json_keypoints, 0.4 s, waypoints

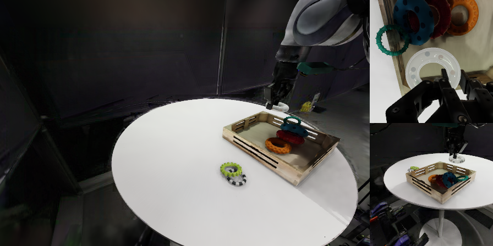R 584 -13 138, 3 9 -100, 6 99 9, 23. Camera 283 553 379, 77 -41 -49, -49 -87 -4
{"arm": {"points": [580.3, -23.0, 258.0, 582.6, -34.2, 136.6, 585.2, 8.8, 140.4]}}

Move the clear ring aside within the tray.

{"arm": {"points": [612.7, -10.7, 148.5, 611.9, -20.7, 28.5, 613.4, -0.3, 28.5]}}
